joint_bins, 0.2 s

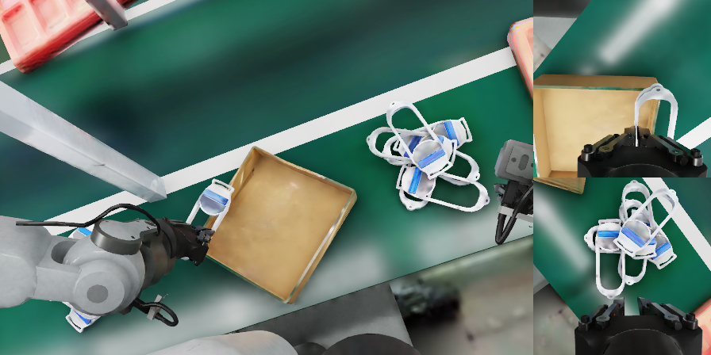R joints 48 -49 -90 128 -8 -30 -66, 205 -477 108, 29 0 -96, 77 -59 23, 21. L joints 142 71 -78 -130 49 -8 53, 282 -7 94, 23 -20 -95, 71 70 3, 5. Camera 70 -241 865, 33 14 -93, -28 -93 -23

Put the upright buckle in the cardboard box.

128 128 128 128 128 128 128 56 129 132 126 130 130 127 127 0
